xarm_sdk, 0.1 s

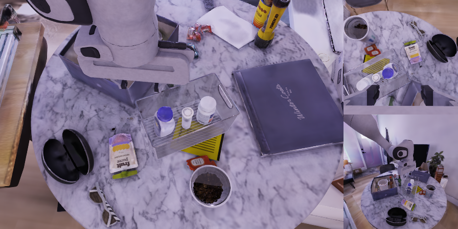R 548 -158 274, -1 -1 -100, -99 17 1, 60. Camera 593 -433 670, 3 45 -89, 100 -7 0
arm.set_servo_cartesian([547.5, -158.1, 274.2, 179.6, -0.5, -99.9])
arm.set_gripper_position(657)

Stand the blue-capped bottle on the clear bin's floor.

finish()
